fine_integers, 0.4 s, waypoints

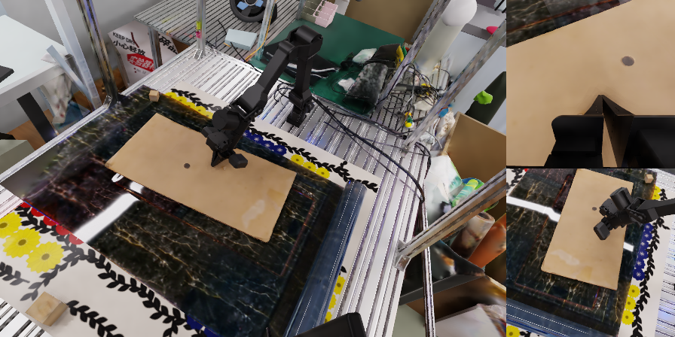R 394 -135 20, 53 -19 -83, -32 -95 1, 0. Camera 891 190 797, -57 -21 -79, -50 86 13
39400,-13507,2042,28715,-4702,8809,0

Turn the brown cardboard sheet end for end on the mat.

39116,-13352,1775,28690,-4698,8858,0
